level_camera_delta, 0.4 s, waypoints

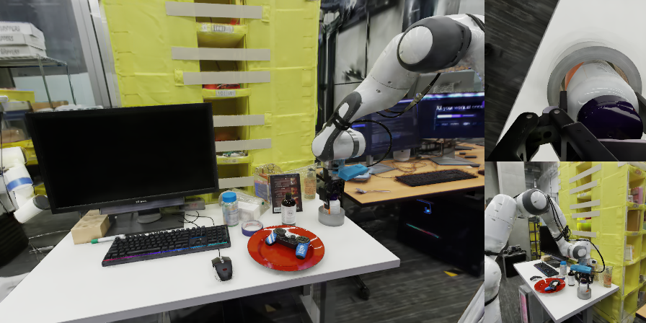R 343 450 901, 1 100 -2, -81 0 -58, 64. Camera 521, -2 26 97, 100 6 0

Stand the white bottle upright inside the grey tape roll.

R498502501503500502460
